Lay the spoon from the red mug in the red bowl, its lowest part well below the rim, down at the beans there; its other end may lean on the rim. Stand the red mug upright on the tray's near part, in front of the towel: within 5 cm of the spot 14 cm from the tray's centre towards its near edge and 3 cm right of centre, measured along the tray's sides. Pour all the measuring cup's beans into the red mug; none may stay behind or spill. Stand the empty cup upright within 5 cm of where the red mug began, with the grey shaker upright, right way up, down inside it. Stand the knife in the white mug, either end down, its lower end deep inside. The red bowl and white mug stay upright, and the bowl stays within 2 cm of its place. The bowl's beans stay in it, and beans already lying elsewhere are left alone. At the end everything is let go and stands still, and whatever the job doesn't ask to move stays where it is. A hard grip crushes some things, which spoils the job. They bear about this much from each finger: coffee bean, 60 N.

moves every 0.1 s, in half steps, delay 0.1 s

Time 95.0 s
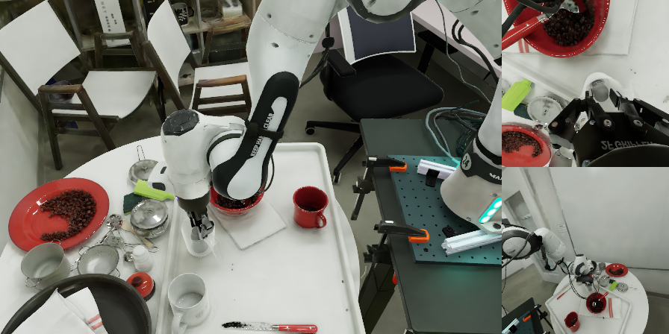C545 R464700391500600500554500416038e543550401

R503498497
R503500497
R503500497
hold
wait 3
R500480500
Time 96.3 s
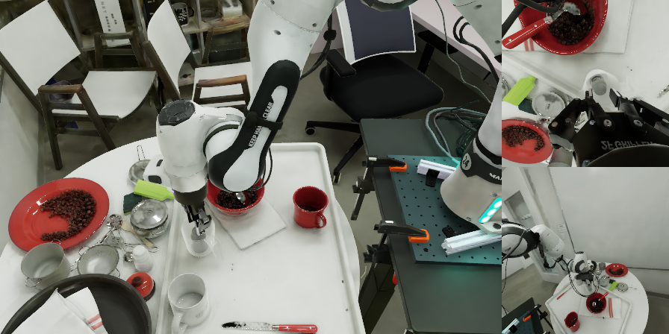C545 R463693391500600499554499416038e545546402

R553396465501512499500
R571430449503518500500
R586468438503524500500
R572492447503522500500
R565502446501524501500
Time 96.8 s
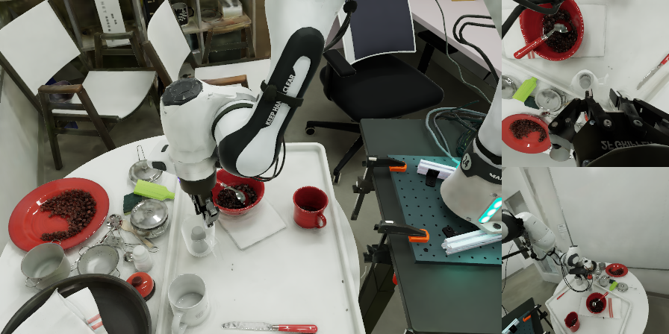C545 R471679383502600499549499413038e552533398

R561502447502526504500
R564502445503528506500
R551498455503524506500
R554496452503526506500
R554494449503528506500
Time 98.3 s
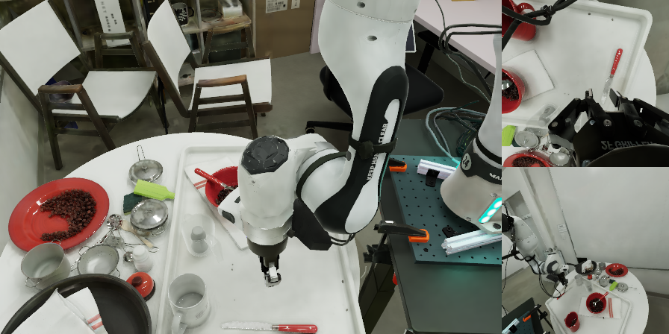C545 R505684351503600499514499401038e559524378

R545502452502524507500
R545512452502526507500
R548520449502526507500
R538520457500522506500
R522534468500516506500
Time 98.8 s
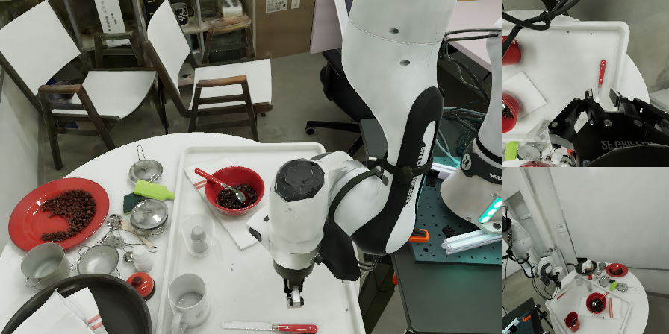C545 R516686341503600500502500400038e561523370

R505544483500514506500
R496552493500512506500
R491554495500510506500
R487550490500508506500
R484542488499508507500
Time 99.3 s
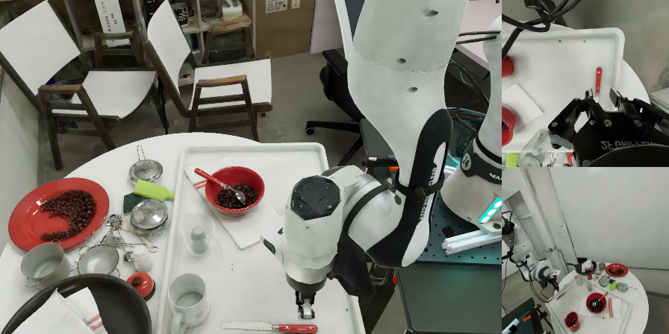C545 R521692339503600500497501400038e560526365

R481538488499508507500
R483534489500506506500
R483532489500506506500
R483532489500506506500
R483526489500506506500
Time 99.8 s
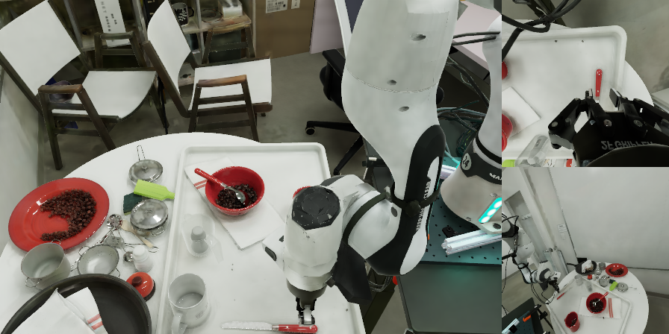C545 R522696338503600500496500400038e558530362

R481522491500506506500
R480516492500506506500
R481514493499506507500
R481512493499506507500
R483512495500506506500
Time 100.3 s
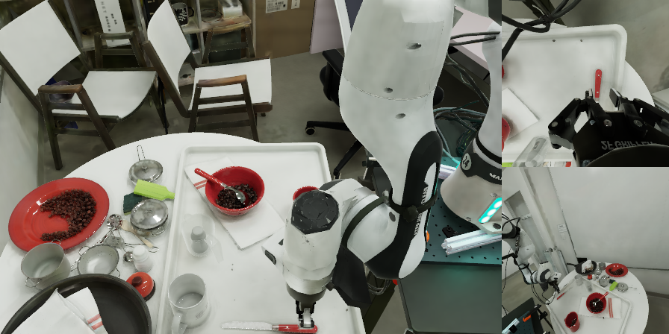C545 R521698338503600500496500400038e557532361

R487512496502504504500
R490508496
R493504496
hold
hold
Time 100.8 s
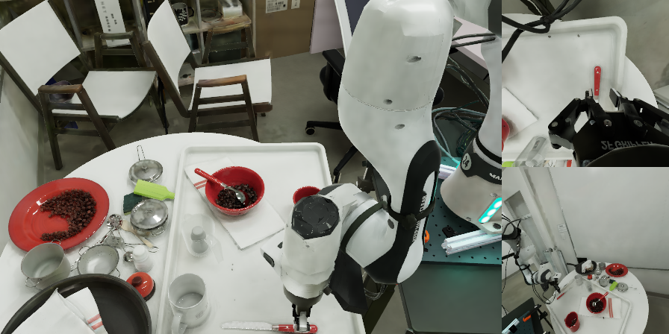C545 R520700337500600500494500400038e556534359

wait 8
R504522501
R504540501499498499500
R504552501
R500560500
R496558499
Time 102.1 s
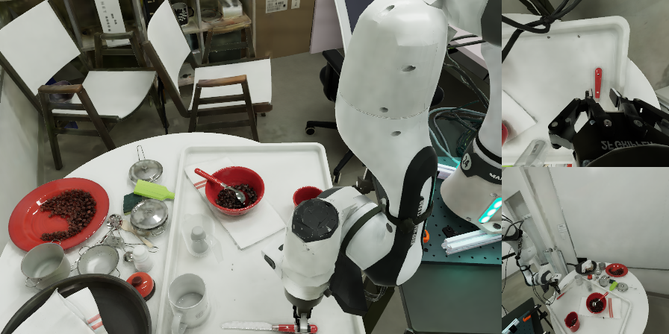C545 R521703337501600500493500400038e555536359

R491552497
R491544497
R491536497
R491532497
R491530497
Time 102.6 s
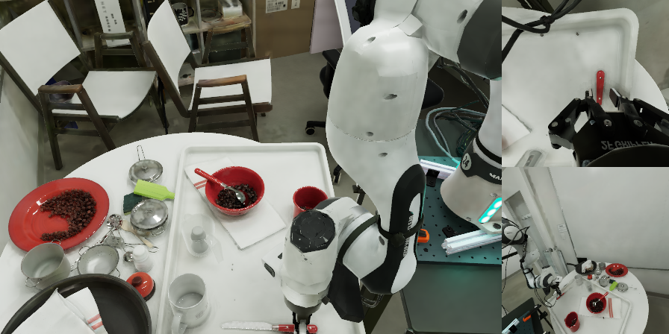C545 R521710337502600500493500400038e551543357

R493530499
R494528497
R494524497
R494518497
R494512497
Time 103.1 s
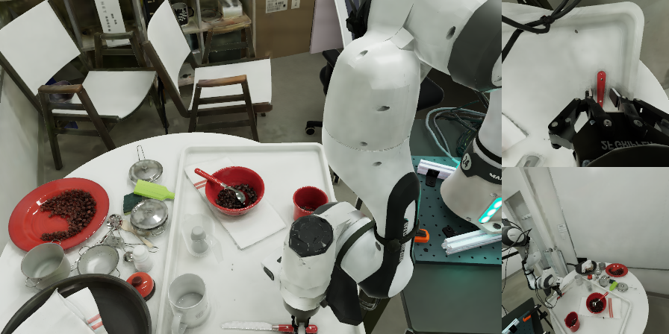C545 R521713337502600500493500400038e550545356

R494510497
R496508499
R496508499
R497508500
R499504501
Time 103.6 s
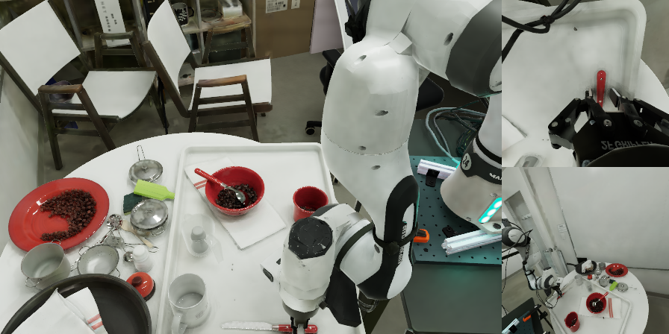C545 R520714337501600500493500400038e550547356

hold
hold
hold
hold
hold
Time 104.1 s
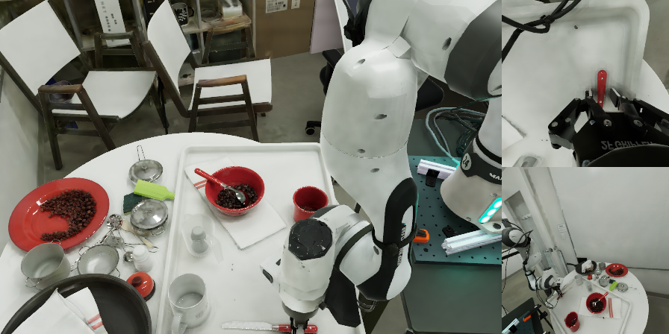C545 R520715337501600500494500400038e550547356

R500498500500498500462
R500498500500498500462
R500498500500498500465
R500498500500500500475
R501498499500500500484
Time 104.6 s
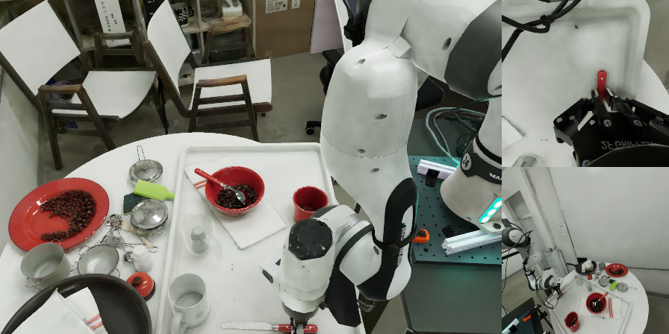C545 R520715337501600500495500400016e550547356

R500498500500500500485
R500498500500500500485
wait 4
R500450500
R501402501
R503356503
R510326507501504496490
R519358509500504494490
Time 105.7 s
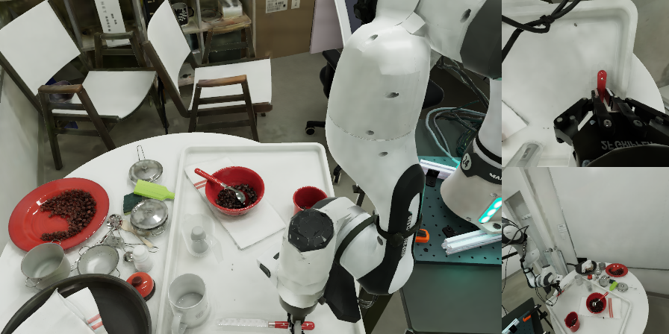C545 R517705336499600499495499400015e553540358

R509364508494512483490
R497374506488520475490
R477384503482528467490
R460390501478532462490
R452402493475534460490
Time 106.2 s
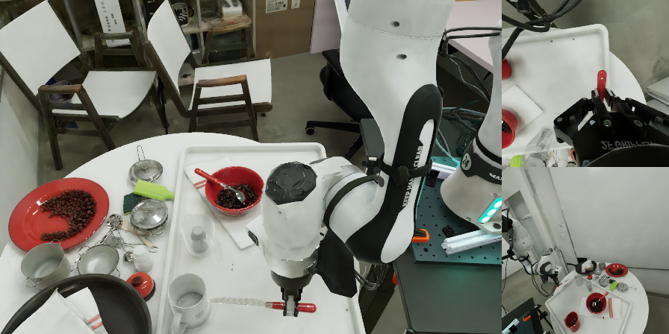C545 R514682336508599494485495401015e561523373

R450412480473534458490
R448420470473534458490
R448424465471534458490
R447428460471534458490
R444432458468534458490
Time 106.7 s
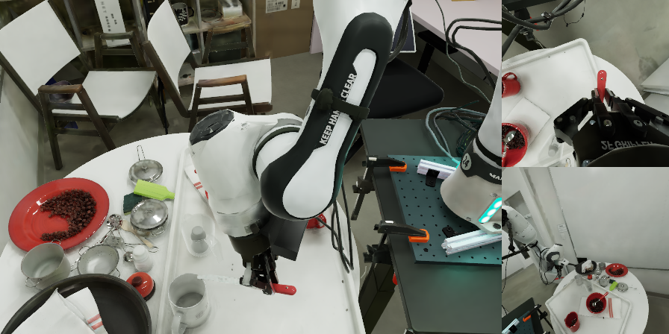C545 R504665336527594478461490408015e562520386

R441434458466534457490
R438434458466536457490
R434434456468538456490
R432432455468540456490
R432440455468540456490
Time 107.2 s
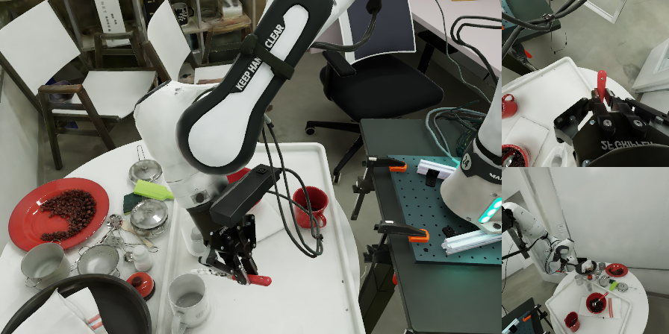C545 R494653334540581458441488420015e557526392

R432450455466540457490
R430466458466538457490
R431478462468536458490
R444484469472528465490
R451492476475524471490
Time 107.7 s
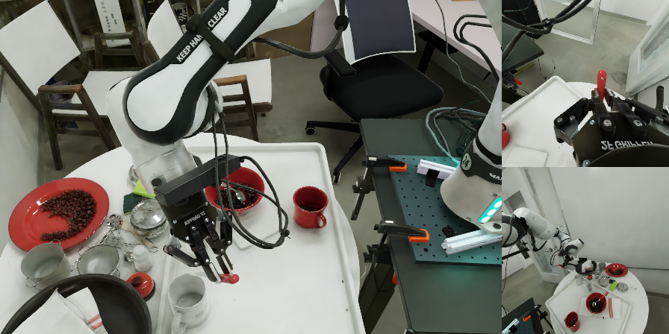C545 R484647331545565438423493437015e550536397

R458494480478518477490
R464494483481516479490
R468492484481514482490
R471490484483514483490
R473488485484512485490
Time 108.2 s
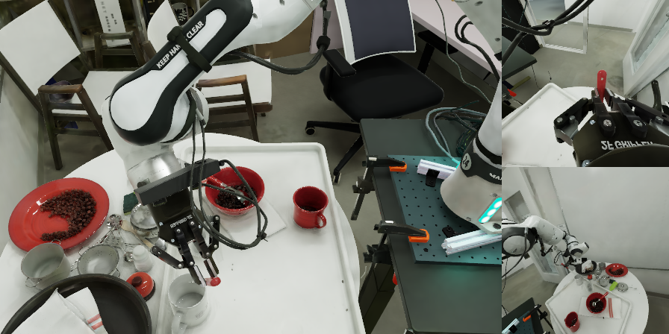C545 R478650331545556430417498445015e545545400

R474486487484512485490
R476486488484512485490
R480484486485510486490
R484482488487508490490
R487480485488506492490
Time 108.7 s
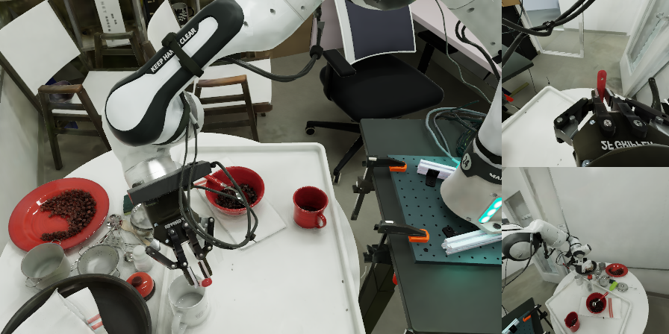C545 R476652331544552427414500448015e543550401

R490476485488506492490
R493476485488504492490
R493476485488504492490
R493482487491504495490
R494488492494504497490
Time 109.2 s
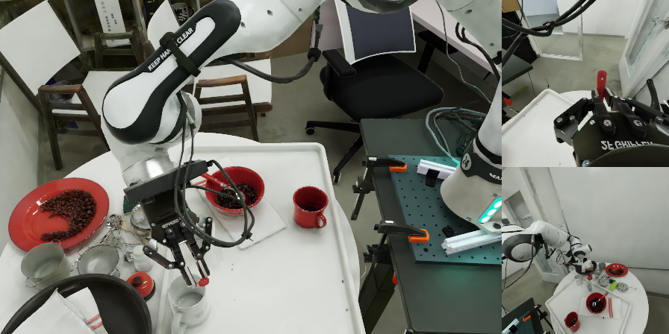C545 R475650330544549425414500450015e543551401

R498494496
hold
hold
hold
hold
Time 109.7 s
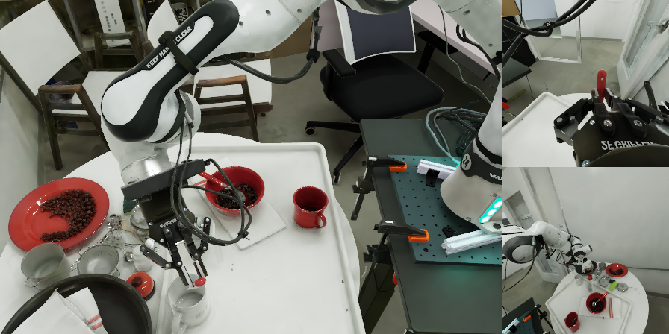C545 R474649329544546423413500451015e542553402

hold
R500530503
R497560506
R495584511
R488602516
R482602522
R478596523504496507490
R479572519504494507490
